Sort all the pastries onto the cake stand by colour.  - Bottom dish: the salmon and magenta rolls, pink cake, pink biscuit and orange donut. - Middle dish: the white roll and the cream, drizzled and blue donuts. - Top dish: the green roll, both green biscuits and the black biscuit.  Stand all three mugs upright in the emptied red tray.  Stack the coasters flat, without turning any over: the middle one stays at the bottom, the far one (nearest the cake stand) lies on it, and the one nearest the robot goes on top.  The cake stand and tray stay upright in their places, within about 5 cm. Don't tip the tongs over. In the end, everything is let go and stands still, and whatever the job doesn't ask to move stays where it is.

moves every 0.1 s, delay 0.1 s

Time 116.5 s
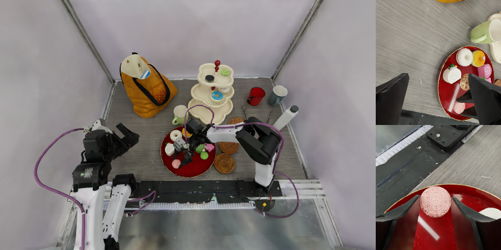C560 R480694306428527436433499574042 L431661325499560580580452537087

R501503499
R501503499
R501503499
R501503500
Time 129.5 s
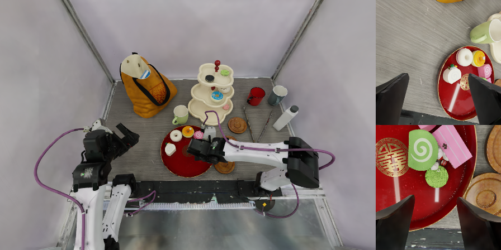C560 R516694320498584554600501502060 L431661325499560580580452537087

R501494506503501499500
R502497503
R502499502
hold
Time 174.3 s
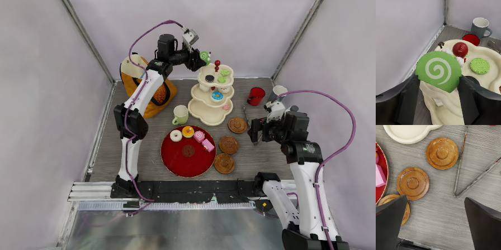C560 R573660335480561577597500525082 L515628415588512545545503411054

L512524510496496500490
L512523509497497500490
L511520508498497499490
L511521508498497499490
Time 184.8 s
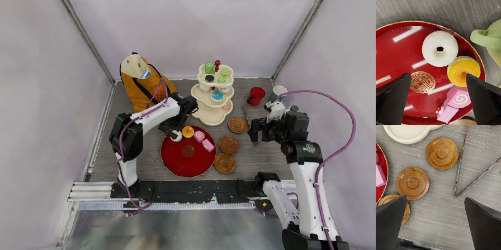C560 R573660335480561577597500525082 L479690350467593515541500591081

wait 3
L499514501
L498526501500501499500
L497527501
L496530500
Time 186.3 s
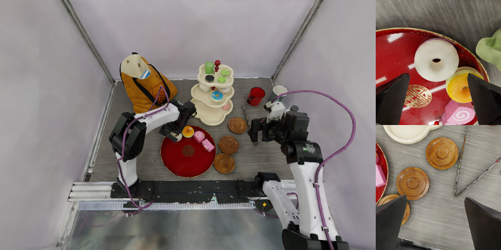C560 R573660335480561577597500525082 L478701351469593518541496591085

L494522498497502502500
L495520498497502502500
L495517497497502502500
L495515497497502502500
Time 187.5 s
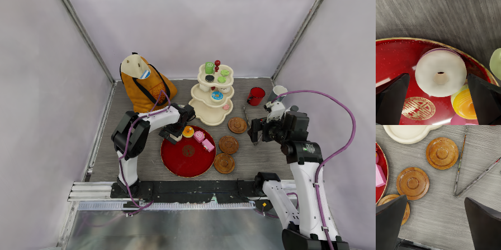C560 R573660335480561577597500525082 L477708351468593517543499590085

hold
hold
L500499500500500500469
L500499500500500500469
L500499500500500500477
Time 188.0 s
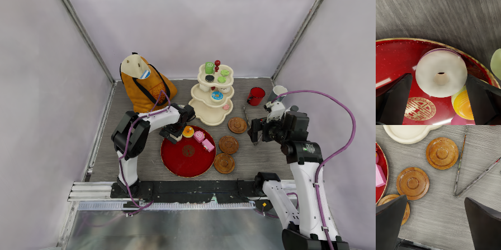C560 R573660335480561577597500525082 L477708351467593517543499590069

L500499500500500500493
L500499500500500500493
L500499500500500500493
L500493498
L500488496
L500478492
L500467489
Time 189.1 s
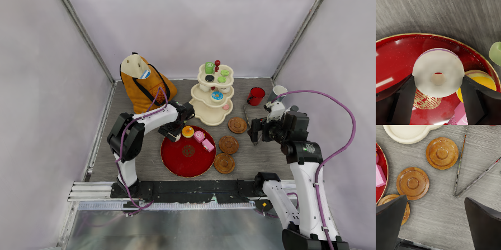C560 R573660335480561577597500525082 L476699348467593516544500590061

L502485492
L502490494
L504490496
L504490497
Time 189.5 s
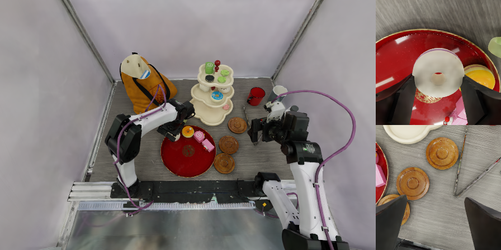C560 R573660335480561577597500525082 L475696347466593515543501590061

L504490498
L504491500
L503494501
L502498500
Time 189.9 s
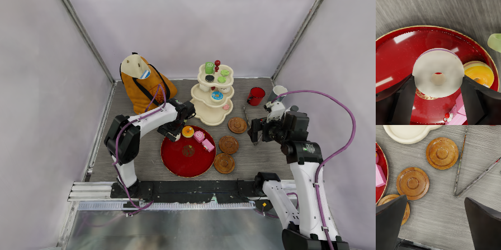C560 R573660335480561577597500525082 L476694346467593516543500590061

L501501499500500500504
L500502499500500500490
L500502499499500500493
L500502500499500500493
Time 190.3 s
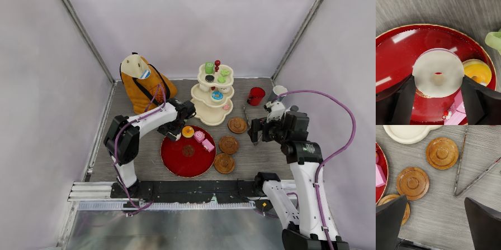C560 R573660335480561577597500525082 L476694346467593517543499590061

L500502500499500500493
hold
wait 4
L501495504501507502490
L504489507502514504490
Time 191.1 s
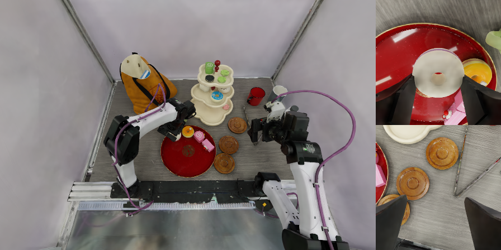C560 R573660335480561577597500525082 L477694346468593516543499590061

L507483511504522505490
L507479514505527507504
L506479514506529509500
L505478517507530509490
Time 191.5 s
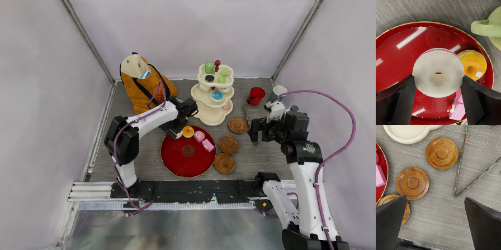C560 R573660335480561577597500525082 L479689348470592523557498582061

L505478519508531509490
L505478521509531508490
L507477523511531507504
L510475526513531505500
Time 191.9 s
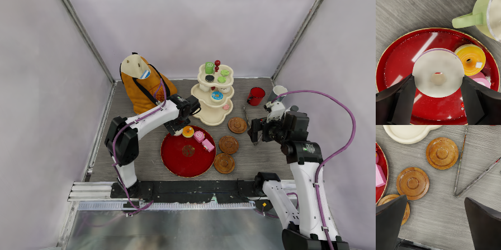C560 R573660335480561577597500525082 L480686351470590532577503564061

L511473528514531503490
L512473529514531503490
L511475529514531502490
L509478529514531503504
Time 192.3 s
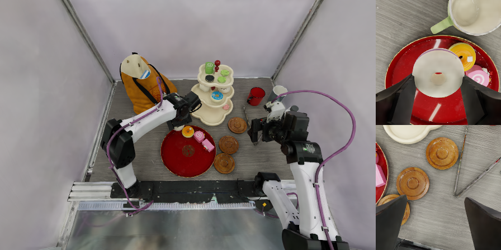C560 R573660335480561577597500525082 L482680356479587545592501540061

L508480529514531502500
L509481529514531501490
L510481531514531499490
L512481532514531498490
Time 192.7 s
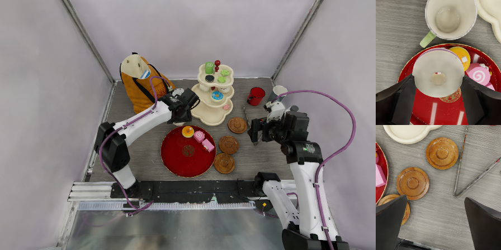C560 R573660335480561577597500525082 L483676361492583556599502512061

L514480531514531497504
L516479531514531496500
L516479530514532495490
L516478530515532494490
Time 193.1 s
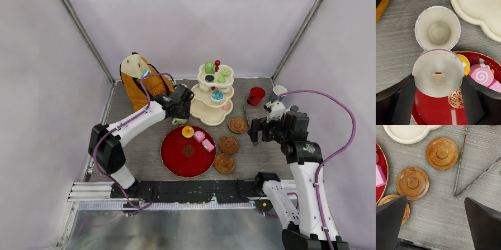C560 R573660335480561577597500525082 L484673367507579561599502486061

L517478530515532493490
L517477530515532493504
L518476529515533492500
L519475529515533491490
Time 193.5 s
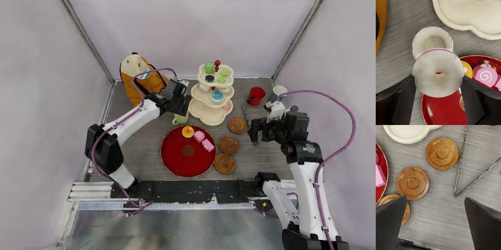C560 R573660335480561577597500525082 L485671373526575560592500461061

L519475529515534490490
L521474529515534490490
L522473531515534490504
L523474531515534489500
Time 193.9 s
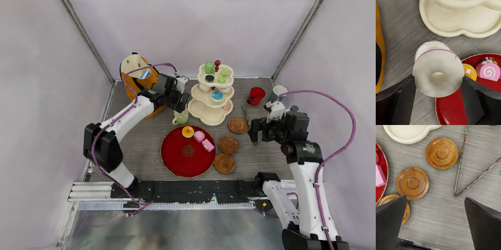C560 R573660335480561577597500525082 L486668378545571554578497438061

L523476529514534489490
L521478527513535489490
L522478525512535489490
L521481522510535489504
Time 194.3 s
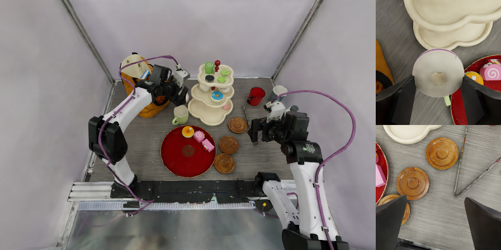C560 R573660335480561577597500525082 L489663387564563544559497419061

L526486519508534489500
L530490517506533489490
L536497511505525491490
L539502506503518493490
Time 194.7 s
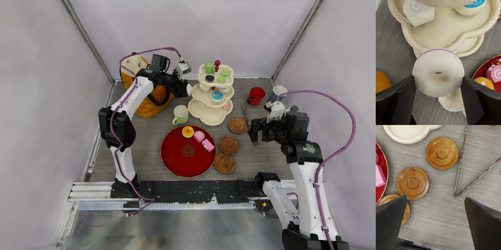C560 R573660335480561577597500525082 L495660395578555529535499406061

L536505501502511495504
L535501503503508496500
L535500503503507495490
L531501506503505496490
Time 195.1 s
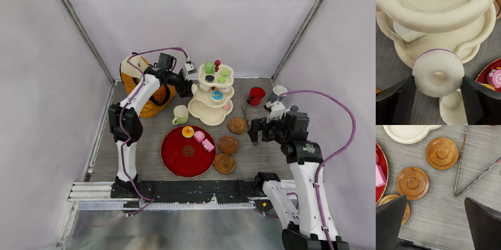C560 R573660335480561577597500525082 L502662396581554521527498404061

L522501506503503496490
L519503507503502496504
L517504507503501496500
L517505509504501496490
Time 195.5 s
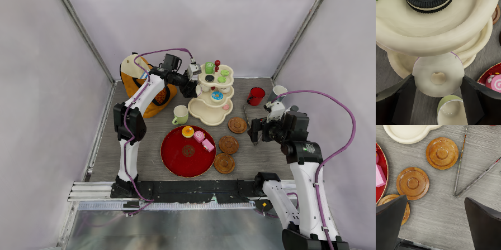C560 R573660335480561577597500525082 L507663396582554519525497403061

L516506510504501496490
L514509509503501497504
L513511509503501497500
L512512509503501497490
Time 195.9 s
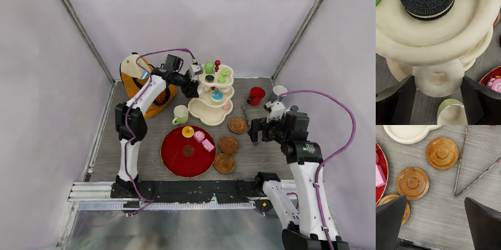C560 R573660335480561577597500525082 L509664396582553519524497403061

L513513508504501497490
L512512507503501497490
L511509507503501497504
L510505507503501497500
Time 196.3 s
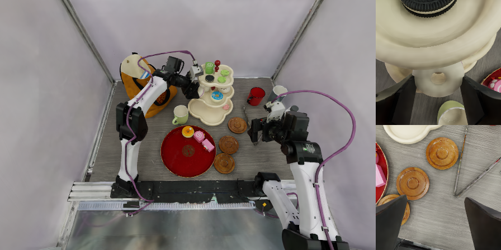C560 R573660335480561577597500525082 L510667397582553519525497403061

L510505507503501497490
L510505507503501497490
L510505507503501497490
L509505506503501498504
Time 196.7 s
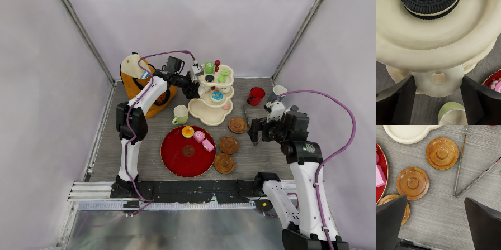C560 R573660335480561577597500525082 L510667398583552520525497403061

L506503504502501498500
L504502502501501499490
L501500500
L500498499501501499504
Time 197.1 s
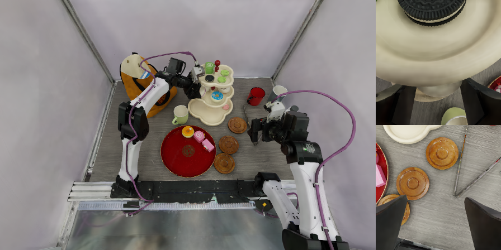C560 R573660335480561577597500525082 L512669399584551520524499403061

L500497499
L500497499500501499490
L500495498
L499495498500501500504
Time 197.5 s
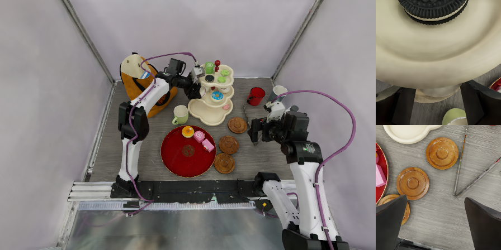C560 R573660335480561577597500525082 L512669399584551521524499403061

L500495498
L500495498500501500490
L499496498
L499496499500500500504
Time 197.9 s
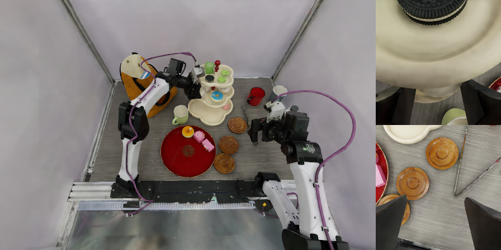C560 R573660335480561577597500525082 L513669399584551520524499403061

L499497499
L499497500501500500490
L499497500
L500497500500500500523
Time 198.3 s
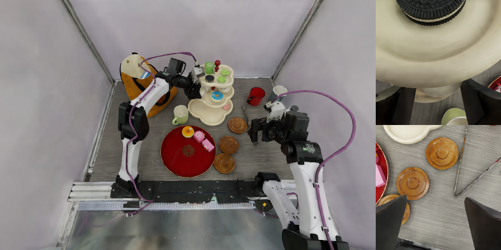C560 R573660335480561577597500525082 L512669399584551520524499403061

L499497500501500500523
L500498500501500500519
hold
hold
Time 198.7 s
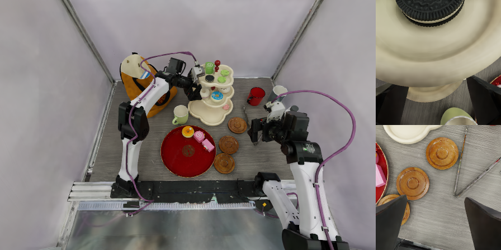C560 R573660335480561577597500525082 L512668398584551520524498403082

hold
hold
R489504503500499500500 L490495498
R477508506500498500500 L480490496
R466512509501497501500 L468485493
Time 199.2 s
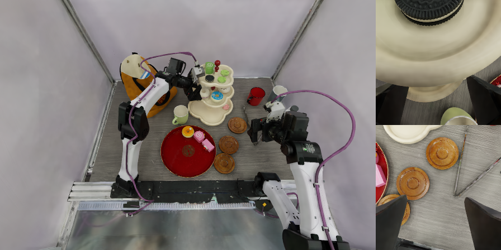C560 R571660335479561577596499527082 L512669398584551519523498403082

R464516512 L460477491
R467517516500503501500 L453476488501499499500
R467516518501505501500 L453480485500498500500
R467514520502505502500 L457489478499496500500
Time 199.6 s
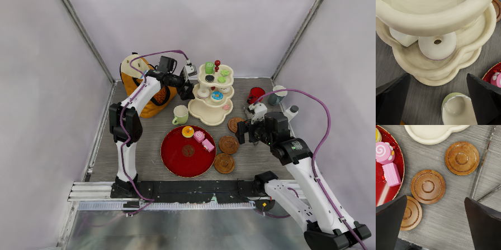C560 R558665337472562573593500536082 L501663396584550521525500403082

R466514519503505502500 L461494473498495501500
R465512519503505502500 L462498470498492501500
R463512519504504502500 L464494474500490501500
R463511518504503503500 L464495476501487501500
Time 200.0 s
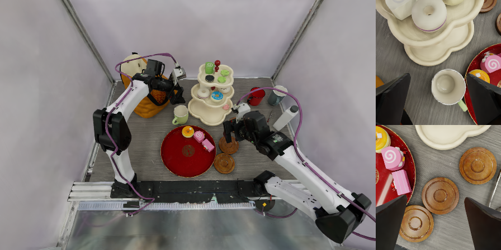C560 R546670340472564571593499538082 L489662387582552524529498404082

R463511518504503503500 L464496479501484502500
R462512517504503503500 L463499479501482502500
R461512517504502503500 L463501480500481502500
R460509517504501503500 L462502481500480503500
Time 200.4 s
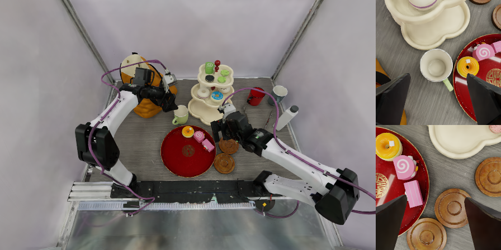C560 R534676344470564571592499540082 L479660376578553532539498408082

R459506518504501504500 L462502481499480503500
R457503519505501504500 L462503481499480503500
R454498520506501505500 L461505480498480503500
R453495521507501506500 L461506479498480502500
